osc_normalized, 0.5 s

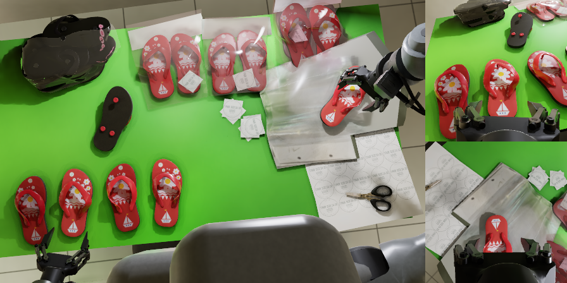R 381 -355 153, -3 19 -98, 70 70 12, 76. L 140 345 53, 72 -13 -68, -23 -97 -5, 81. Camera 114 0 1339, 16 -2 -99, -10 -100 0

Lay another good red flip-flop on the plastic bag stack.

[0.000, 0.000, 0.000, 0.000, 0.000, 0.000, -0.71, 0.209, -0.020, -0.201, 0.017, 0.031, 0.010, -0.84]
